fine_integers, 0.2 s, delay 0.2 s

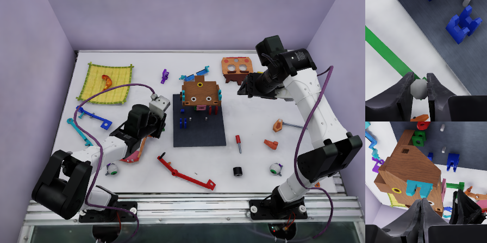R 335 -165 259, 30 11 -95, -95 11 -28, 0. L 316 116 83, 69 -50 -52, -58 -81 2, 15. Camera -164 54 954, 49 -2 -87, -2 -100 1
33536,-16451,25858,-19170,20970,-1755,0,31625,11647,8347,23841,-7467,13211,1460

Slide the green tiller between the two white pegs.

33536,-16451,25854,-19170,20971,-1755,0,26234,3753,12680,23266,-8043,13279,0
